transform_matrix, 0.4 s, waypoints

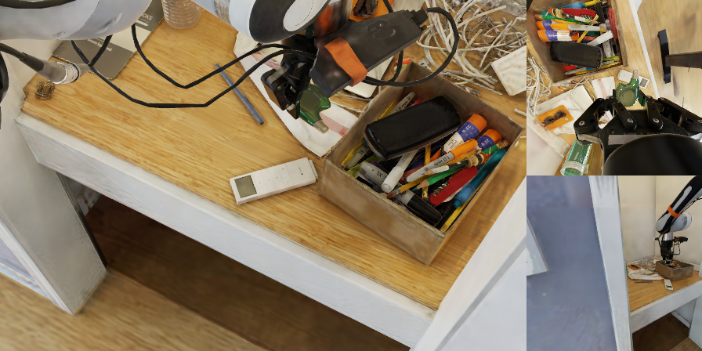R 637 -115 176, 1 -3 -100, -94 33 -2, 50. Camera 142 -358 893, 43 28 -86, 54 -84 0
matrix: -0.336 -0.942 0.013 0.637 -0.942 0.335 -0.034 -0.115 0.027 -0.024 -0.999 0.176; gripper: 0.050

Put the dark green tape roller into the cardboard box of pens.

matrix: -0.586 -0.810 0.000 0.662 -0.810 0.586 0.001 -0.283 -0.001 0.001 -1.000 0.158; gripper: 0.011
